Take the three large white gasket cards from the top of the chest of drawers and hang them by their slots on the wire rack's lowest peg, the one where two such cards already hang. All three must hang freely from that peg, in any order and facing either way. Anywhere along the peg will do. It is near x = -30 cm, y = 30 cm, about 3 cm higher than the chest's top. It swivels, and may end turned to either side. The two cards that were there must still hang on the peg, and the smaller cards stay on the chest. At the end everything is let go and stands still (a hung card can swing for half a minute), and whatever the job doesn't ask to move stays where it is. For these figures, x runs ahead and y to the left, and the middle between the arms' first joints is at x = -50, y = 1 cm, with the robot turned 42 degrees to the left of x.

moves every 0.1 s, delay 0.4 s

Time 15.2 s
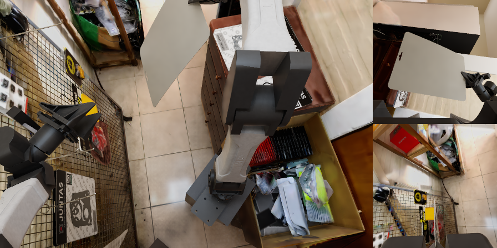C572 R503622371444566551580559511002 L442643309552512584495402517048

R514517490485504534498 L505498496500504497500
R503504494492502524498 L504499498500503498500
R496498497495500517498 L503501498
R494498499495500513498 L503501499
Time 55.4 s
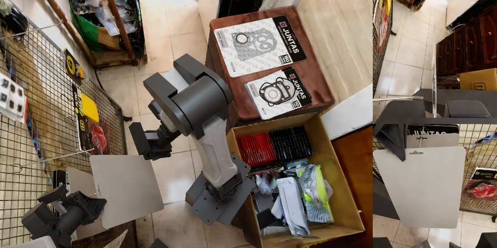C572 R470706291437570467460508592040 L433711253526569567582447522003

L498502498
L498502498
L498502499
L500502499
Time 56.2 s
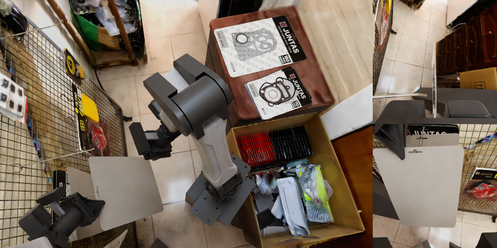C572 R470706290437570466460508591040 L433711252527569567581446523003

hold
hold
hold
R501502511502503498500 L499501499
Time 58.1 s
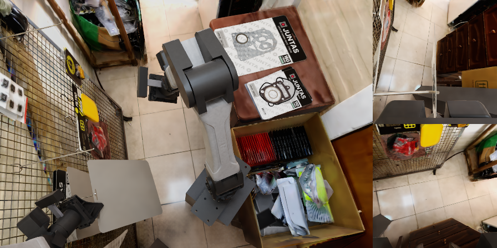C572 R486706353462588527507474596040 L430715250528570566580445524003

R571494541508527479500 L498499503
R574492538507527479500 L498499502
R577490532507528479500 L498500502
R578488528507528480500
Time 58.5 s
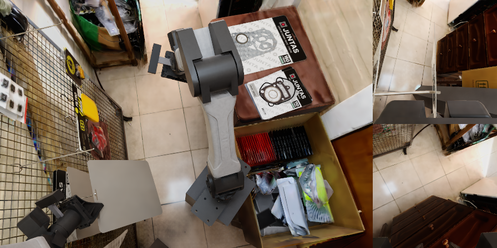C572 R501703372481588543523461589040 L430715250528570566580445524003

R578487521506528480500
R576487516506528480500
R560492507503523484500
R545497500501518487500
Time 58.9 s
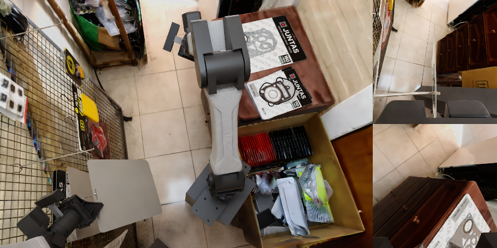C572 R522696387509583555538446575040 L430715250528570566581445523003

R525505494498511491500
R511511492497506494500
R504515492496504495500
R503516493496503496500
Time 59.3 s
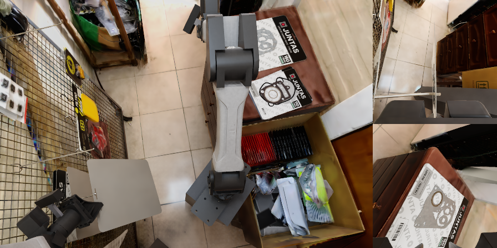C572 R544688396535574557546433558040 L430715251528569566581446523003

R502516493496502497500
R501515494496502497500
R500512495497501498500
R500507498
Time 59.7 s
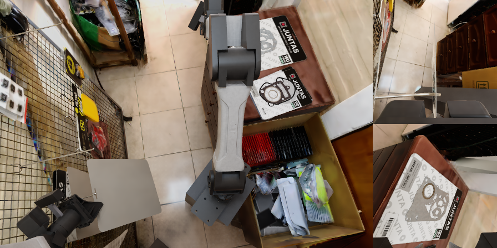C572 R548687396542572556546430555040 L430715251528569566581446523003

hold
R500498502
R499498502
R499498501
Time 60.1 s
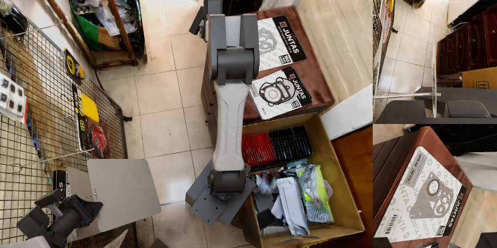C572 R549691394544573552546432557040 L430715251528569566581446523003

R499499501
R499499501
hold
R499499501
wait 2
R505505506 L499502499499500503498
R510512511 L497503499498500506498
R522527523 L491506497495500514498
R533542532 L485510494491500522498
R543551535 L474509490487500532498
R546554534 L464504489485501540498
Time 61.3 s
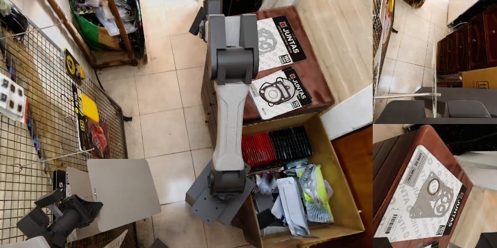C572 R549691395545572553546431556040 L430715251527569567581446523003

R536546528498498500500 L458500488485499539498
R524538522497497501500 L457499487487498534498
R511530511496496501500 L463497488490497525498
R503527504496496501500 L471496489493498518498
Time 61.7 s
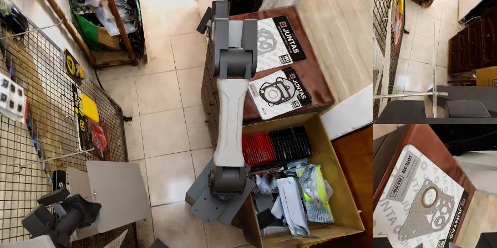C572 R561706406546571553547430554040 L426718249513579560591467524003

R499523498495497501500 L481496490494498512498
R499521496495497501500 L487496492495498509498
R498515493496498501500 L491496493496498507498
R496513489496498501500 L491496493496497506498
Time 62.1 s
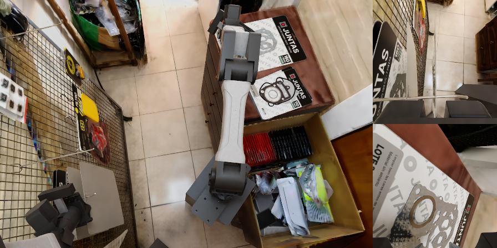C572 R568715413546570554547429552040 L418719248494584554596491525003

R486513485496498501500 L492496493496497506498
R477513481495498502500 L492496493496498506498
R466513479494498503500 L494496494497498505498
R458513480494498503500 L496497496498499503498
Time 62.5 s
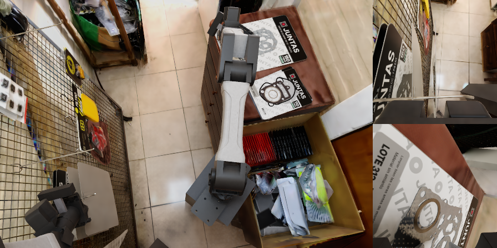C572 R568717413547570554546428553040 L417719248492584554597493524003

R455512482494498504500 L499498499499500501514
R455512483495498504500 L500498501500500500512
R465496492498499505500 L500499502501500500511
R475480500501499505500
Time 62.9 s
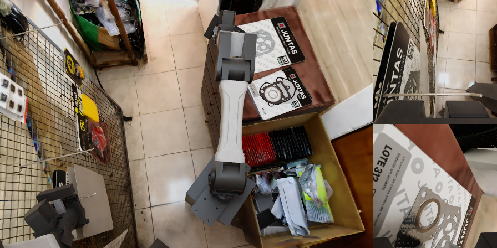C572 R564716410548568555544427552039 L414719245487585550596499527003

R473464513507497501500 L503495498
R467450524513495497500 L503489496
R452442533520492492505 L505474491
R437439537525491487505 L505463487
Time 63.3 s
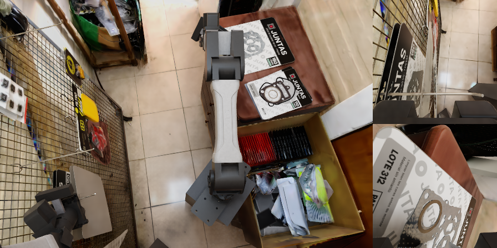C572 R550716409547569556543427553039 L413718245485585550596501527014

R427445529528491485507 L515457487
R424453521530493484500 L524458488500501498500
R432477500531496484508 L540465491499500497500
R442504481529500484505 L553471493498500496500
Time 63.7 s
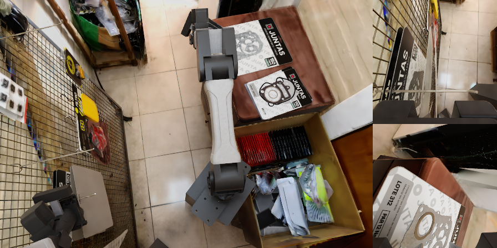C572 R539709415545561565538421548042 L414712245484584551596501527014

R467536460523504484507 L548482495498499495500
R487554446517506485500 L534489493497496495500
R511552443513508486507 L517500490496494496500
R525543445511509488500 L508506488495494496500
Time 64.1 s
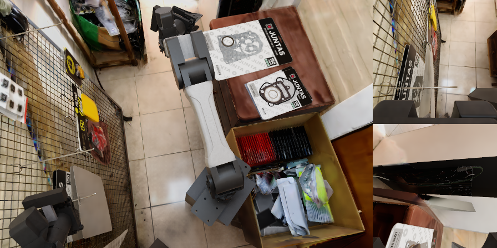C572 R507696421542527587519404520052 L422694245483581557597504524014

R526524458510507492500 L506508489495496497500
R520511470508505494500 L505507491496497497500
R511498484507503497500 L505506493497498498500
R506493493505502499500 L505506494497499498500
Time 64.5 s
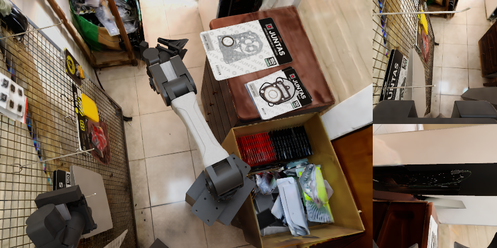C572 R503718404546511588504401510058 L430689246484580558597501524014

R504494497503502499500 L504505495498499498500
R504498497 L502504496
R503500498 L501503497
R503501498 L501503499
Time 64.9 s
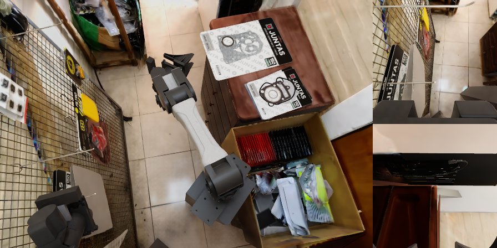C572 R507721397549504587500400504058 L430690245484581556597501526014

R503501498 L500502499
R502502499
R502502499
R502503499
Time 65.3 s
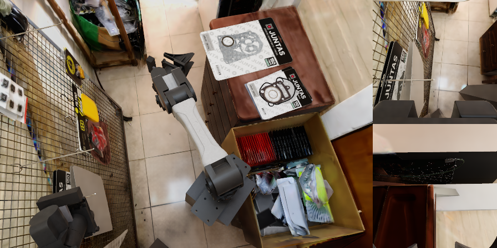C572 R507720397550502586500400502058 L431690244485582555596500527014

R501502499
hold
hold
hold
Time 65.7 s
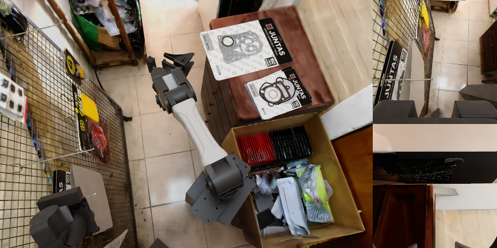C572 R507720396550502586499400502058 L431691243485582555596500527014

hold
hold
R509499504
R517499508
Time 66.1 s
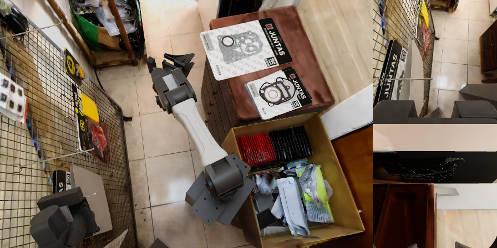C572 R508721396551502586499400503058 L431691243485583554596500527014

R532499515
R544498520500501500500
R544498522
R539498523
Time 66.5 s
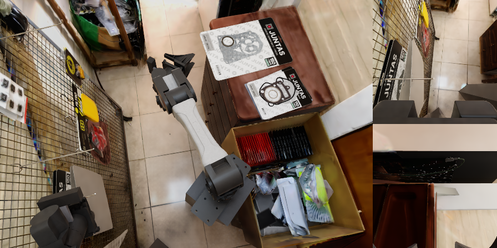C572 R509721396551502586499400503058 L431691243485583554596500527014

R523500519499497500500
R510503514498496500500
R500505509497495499500
R495507506496495499500
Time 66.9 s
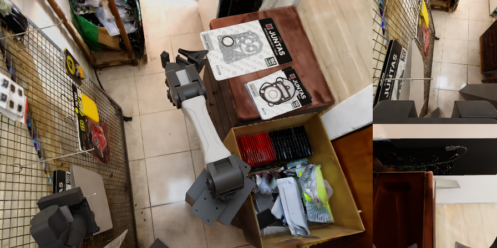C572 R526719401557501582500400501058 L431691243485583554596500527014

R494507504496496499500
R494507503497496499500
R494506503497497499500
R494505503497497499500
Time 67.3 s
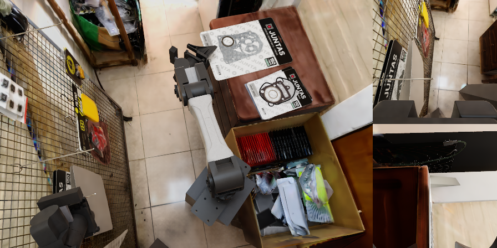C572 R530718404556500583500400500058 L431691243485582554596500527014

R496504502497498499500
R497502502
R498501501
hold
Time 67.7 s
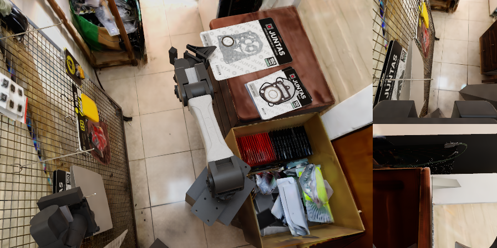C572 R530720404555501584500400501058 L431691244485582555596500527014

hold
hold
hold
R500499500501500501460
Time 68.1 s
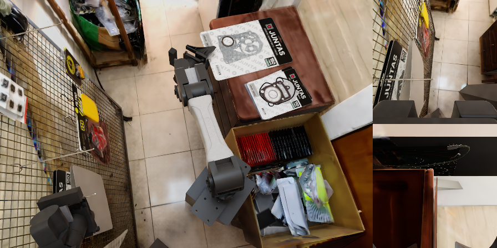C572 R530720405554502584499400503058 L431691244485582555596500527014

R500499500501500501460
R500499500501500501460
R500499500501500501476
hold
hold
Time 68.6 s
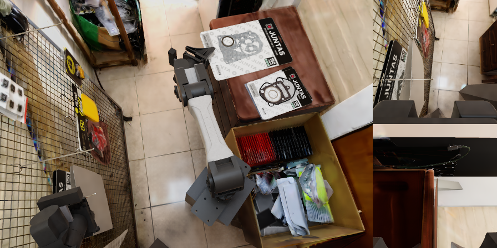C572 R529720405554502584499400503024 L431691244485582555596500527014

hold
hold
hold
hold
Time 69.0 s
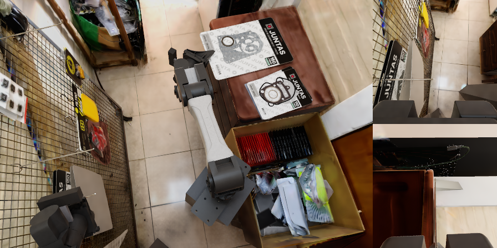C572 R529720405554502584500400503002 L431691244485582555596500527014

R500493500
R500486500
R499469502499501502498
R496452507498502504498
R490435513497506512498
R484422517498509519498
R478410514501511525498
R476405508502511528498
